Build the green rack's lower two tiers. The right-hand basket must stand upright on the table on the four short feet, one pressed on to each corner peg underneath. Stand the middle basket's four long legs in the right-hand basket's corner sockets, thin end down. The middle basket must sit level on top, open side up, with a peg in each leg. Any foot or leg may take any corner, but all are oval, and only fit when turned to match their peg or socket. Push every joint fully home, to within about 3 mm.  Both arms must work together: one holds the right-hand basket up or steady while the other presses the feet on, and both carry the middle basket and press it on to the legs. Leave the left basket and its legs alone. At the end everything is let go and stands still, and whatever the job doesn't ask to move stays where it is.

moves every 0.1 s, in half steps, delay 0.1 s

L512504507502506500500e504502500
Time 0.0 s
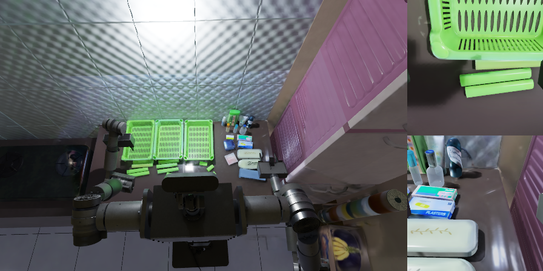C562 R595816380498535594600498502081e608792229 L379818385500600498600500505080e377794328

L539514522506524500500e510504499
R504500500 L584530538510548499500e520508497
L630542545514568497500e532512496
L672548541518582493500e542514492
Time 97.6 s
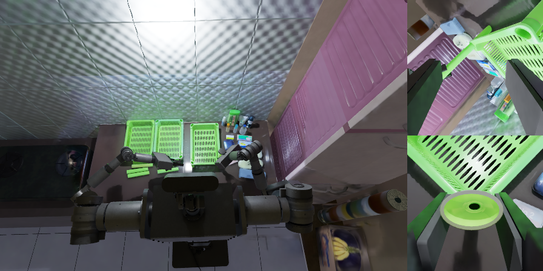C562 R523815374468589533569498573026e586807316 L467812362585551507456564563039e342791307

R500500500500500500517
R500500500500500500517
R500500500500500500510
hold
hold
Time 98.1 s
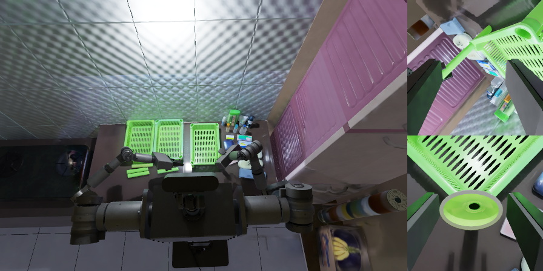C562 R523815374468589533569498573042e586807316 L467812362585551507456564563039e342791307

hold
R500480500
R500460500
R498442502
R498430504
R498440504
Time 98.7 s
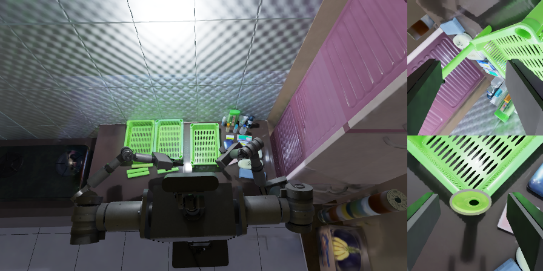C562 R524807373470590532569498573042e583804322 L467812362585551507456564563039e342791307

R496454506
R496476504
R498492502e505494512
Re510498506
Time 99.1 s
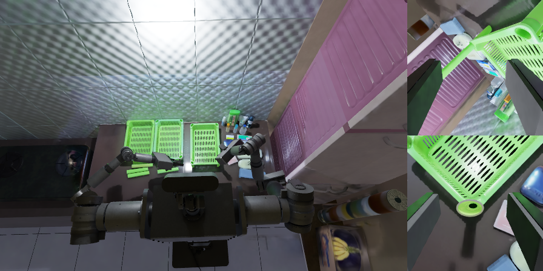C562 R523799374469589532569498573042e579800329 L467812362585551507456564563039e342791307

hold
hold
hold
L500510496504504504500e502500504
L493536490515518519500e509498518
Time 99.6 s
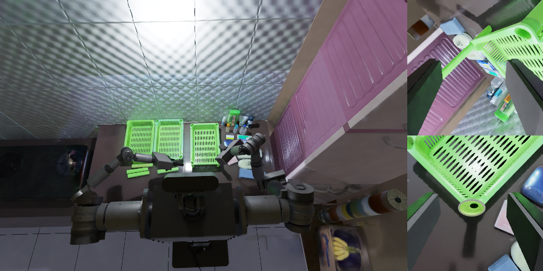C562 R523799374469589532569498573042e579800330 L467813362585552507456564563039e342791308

L481566485528532535500e516494537
L466582492536542548500e521490551
L446588507539548556500e525486559
L431576523539548556500e525482559
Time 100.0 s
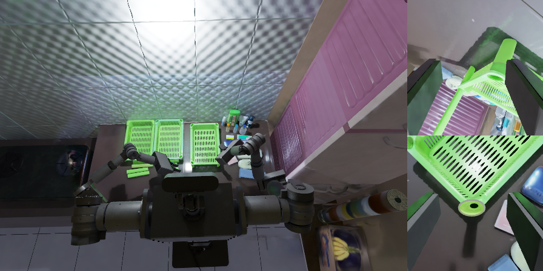C562 R523799373469589532569498573042e579800330 L459829359566575501461534585039e345789314

L426558534535542554500e523482553
L436536535526532543500e522484543
L463516526515518525500e513488527
L487504511506506508500e505494512
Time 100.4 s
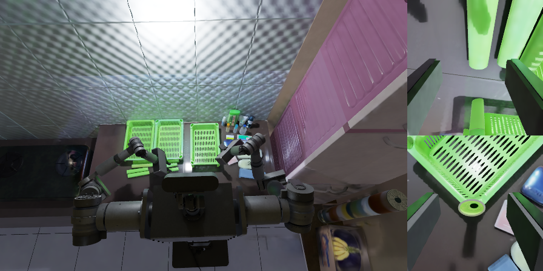C562 R523799373469589532569498573042e579800330 L445841365537593505481502598039e349786324

hold
hold
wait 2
L508508498500500500494
L516518495500500500494
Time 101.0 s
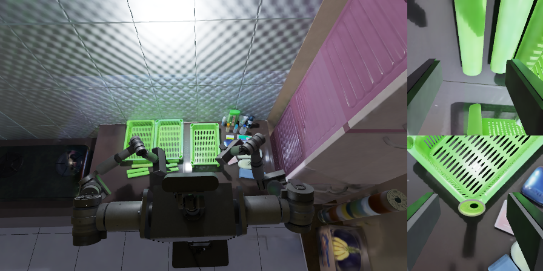C562 R523799373469589532569498573042e579800330 L444841366534594506482500598037e350786325

L518522493
L518522493e525526485
L518522493e527528481
L518518491
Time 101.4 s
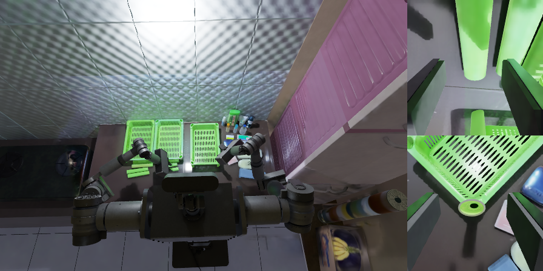C562 R523799373469589532569498573042e579800330 L447846366534594507483499599034e353789324

L512520495
L508522498
L504516498
L502512498
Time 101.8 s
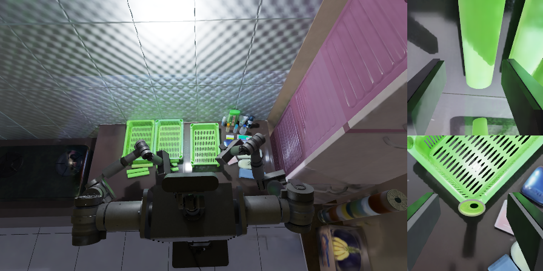C562 R523799373469589532569498573042e579800330 L449850365534594506482500598034e356791322

L500512500
L500510494e509512486
L501506488e507512484
L503504486
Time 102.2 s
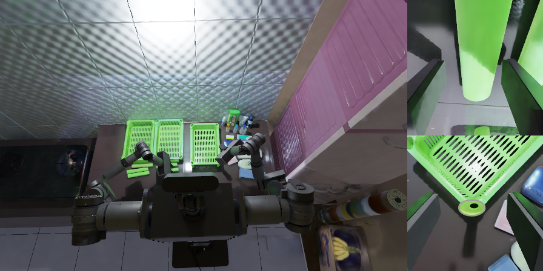C562 R523799373469589532569498573042e579800330 L450852364534594506483500599034e357793320

L501502488498498502500
L500488494
L504470502500500498500
L498470508
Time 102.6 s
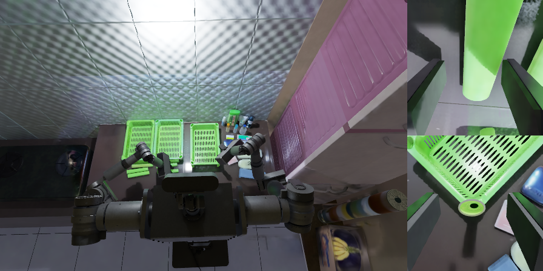C562 R523799373469589532569498573042e580800330 L450851362533594505482501598034e357793320

L491476512
L494486508
L498496504
hold
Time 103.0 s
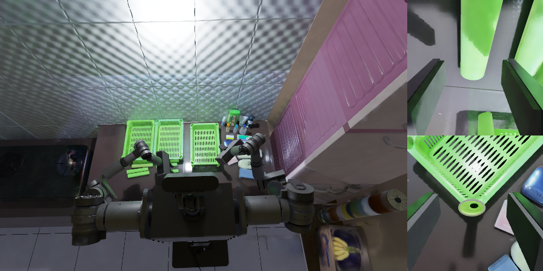C562 R523799373469589532569498573042e580800330 L449847363534594505482501598034e357792321

hold
L502506500502512500500
L504514500502522500500
L500520502500512500500
L498524500
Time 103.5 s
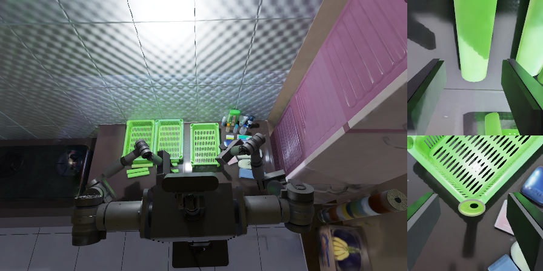C562 R523799373469589532569498573042e580800330 L450848364535594504491500600034e356791322

L496524498
L498522498
L500518498e511512489
L500514498e511512489
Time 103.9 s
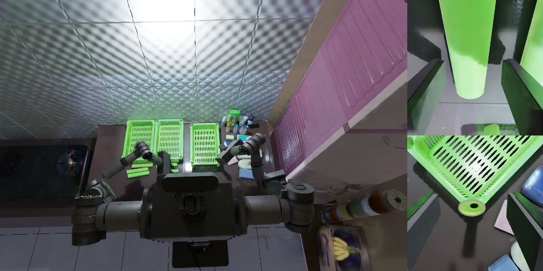C562 R523799373469589532569498573042e580800330 L449853364535594503492499600034e356792321

L502508498
L500504498
L500502500500500502487
L500502500500500502487
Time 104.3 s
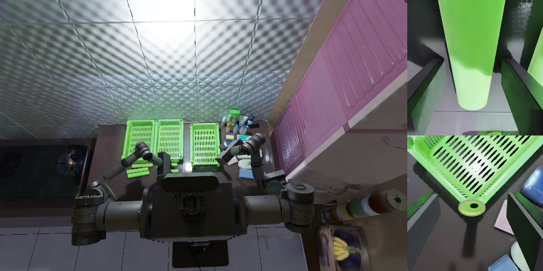C562 R523799373469589532569498573042e580800330 L449854364535594503492500600030e357793320

L498500502500500502495
hold
hold
hold
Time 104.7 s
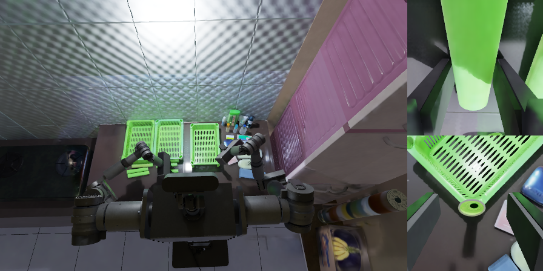C562 R523799373469589532569498573042e580800330 L449854363534594503492500600023e357793320

L500488500
L500476500
L500452502
L500430502
L502414504
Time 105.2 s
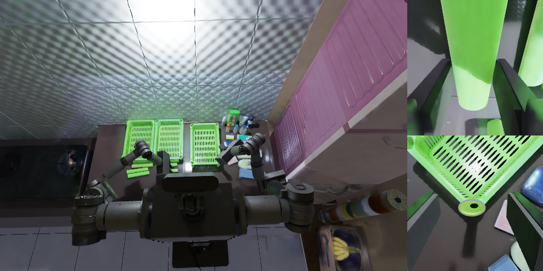C562 R523799373469589532569498573042e580800330 L449847363534594502492501600023e357792322

L502408504
L502446506496482498500
L502484506490466498500
L502498500480444497500
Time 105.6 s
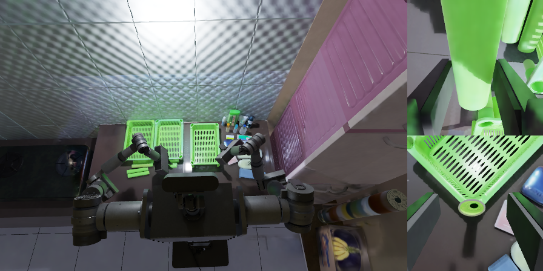C562 R523799373469589532569498573042e580800330 L449833364534594503482503598023e358789327

L504500498472424497500
L506500498472422497500
L506500496472422497500
L506500496470422497500
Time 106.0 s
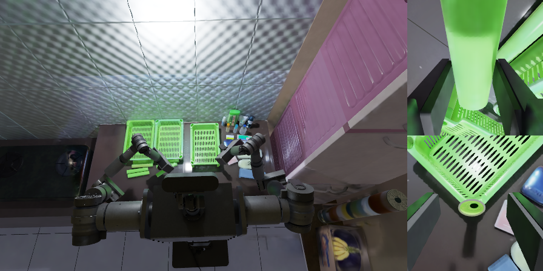C562 R523799373469589532569498573042e580800330 L448833364533594503433521571023e364794322

L506500498470422495500e525518481
L506498498472422495500e521514485
L500500498472422499500
L504500498472422497500
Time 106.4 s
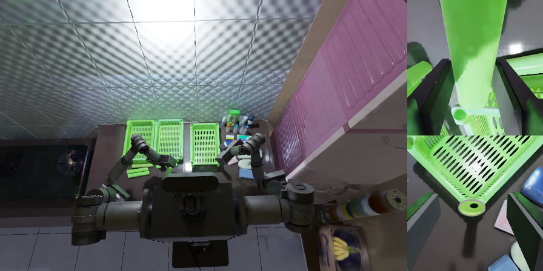C562 R523799373469589532569498573042e580800330 L449833364533594503406533512023e370799318

L506498498472422495500
L506500498478440497500e508504496
L506500498484456497500e488494509
L496500500492480500500
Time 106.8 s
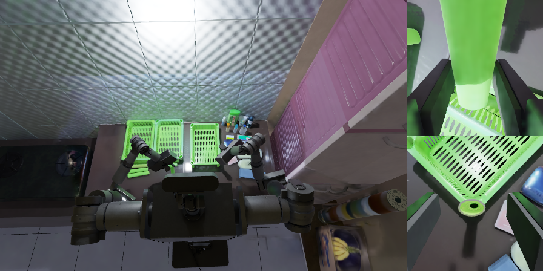C562 R523799373469589532569498573042e580800330 L450833363535594503415532458023e377803314

hold
hold
hold
L508500498500496498500e502502496
L530502496497488488500e509510482
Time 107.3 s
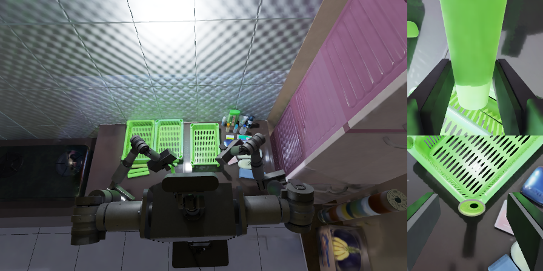C562 R523799373469589532569498573042e580800330 L450833363535594503418532452023e376803314

L559502491493476476500e516520463
L579498488490464467500e523526445
L593492485484456459500e527530431
L597484487478448451500e532530418
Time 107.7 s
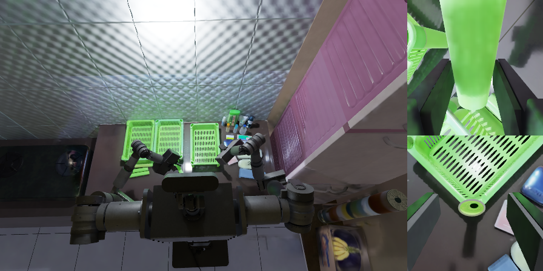C562 R523799373469589532569498573042e580800330 L463832363551586508438543434023e379806306

L592474493473442447500e535528408
L580468498467440446500e539524404
L564464503465440446500e539518400
L545460512465440446500e537512400
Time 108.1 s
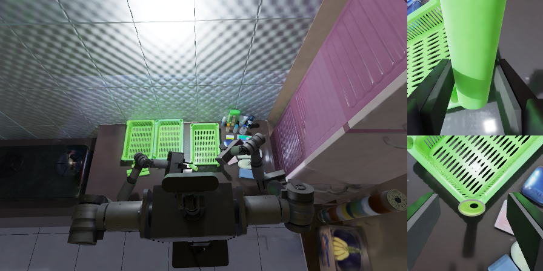C562 R523799373469589532569498573042e580800330 L482825364575562521493540409023e386811287

L525464515466444450500e535506406
L507472518468450454500e530500415
L497480514472460463500e525496431
L493488512479470473500e519496449
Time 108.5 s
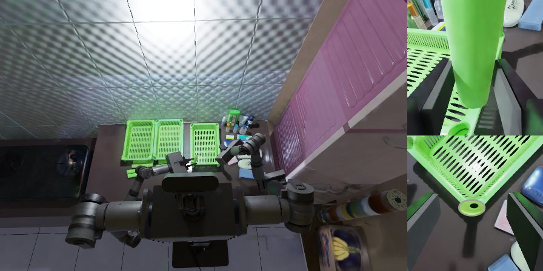C562 R523799373469589532569498573042e580800330 L486817369581541541541511409023e393813269

L496492506489484483500e512496469
L498498500496494494500e505498486
hold
hold
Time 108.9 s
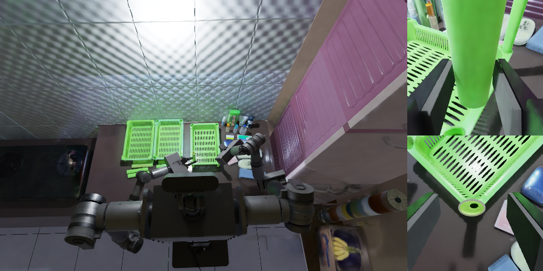C562 R523799373469589532569498573042e579800330 L485815370580535548551499414023e395812263

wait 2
R492498500498502502500e496498504
R472492497498504502500e481492511
R448482493498506502500e465482524
R428474490498510504500e452472534
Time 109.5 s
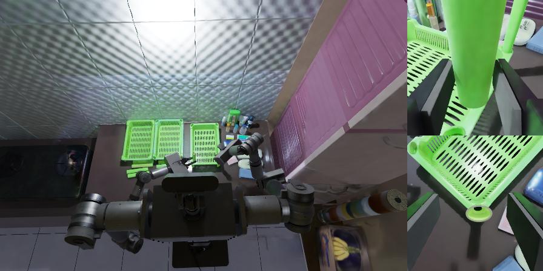C562 R520798373469589532571499570042e577798332 L485815370580535548552499414023e395812263

R417466488498512504500e442464537
R411464482500512502500e436458539
R411462478502514502500e434454539
R417464476504514500500e436452535
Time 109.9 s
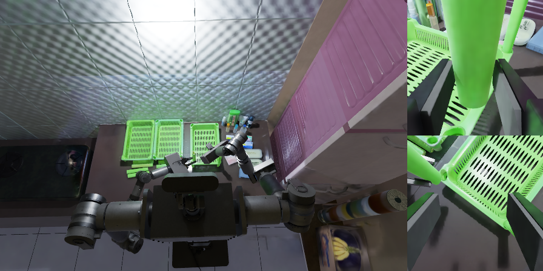C562 R503792370470589534579503562042e566791339 L485815370580535548552499414023e395812263

R427468478508514498500e440452529
R441472481508512500500e451458524
R457478484506508500500e463468516
R474488491504504498500e478480509
